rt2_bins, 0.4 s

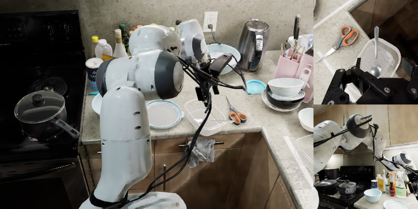R 582 -333 146, -25 -34 -91, -81 59 0, 88. Camera -349 -31 979, 74 -6 -67, -8 -100 0

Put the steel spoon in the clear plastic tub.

1 128 128 128 128 128 128 1
